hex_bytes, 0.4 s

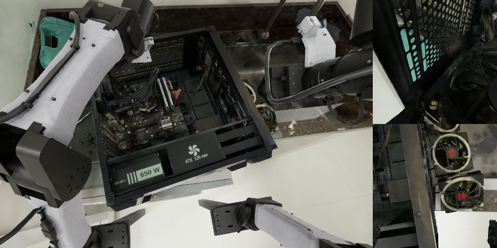R 233 314 218, -8 90 43, 99 2 15, 94. L -195 418 365, -54 73 42, 25 61 -75, 14. Camera 613, 7 93 37, 100 -7 0

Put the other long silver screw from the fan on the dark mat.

80080080080080080000080E7FA8008118157EDFFF
